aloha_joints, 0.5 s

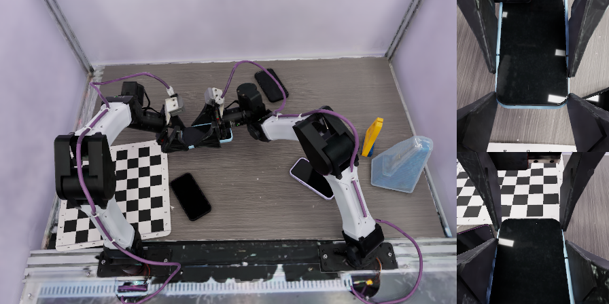R joints 35 130 82 36 -63 -6, 353 132 111, -16 98 -8, 98 15 -8, 75. L joints -2 101 71 -45 57 66, 346 169 107, 11 -84 -53, -98 -18 9, 75. Camera -202 12 948, 50 3 -86, -2 -100 -4
[-0.035, 1.766, 1.237, -0.778, 0.992, 1.159, 0.83, 0.620, 2.263, 1.430, 0.630, -1.103, -0.104, 0.84]

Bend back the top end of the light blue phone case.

[0.067, 1.798, 0.981, -0.248, 1.356, 1.040, 0.67, 0.605, 2.353, 1.420, 1.049, -1.137, 0.129, 0.80]
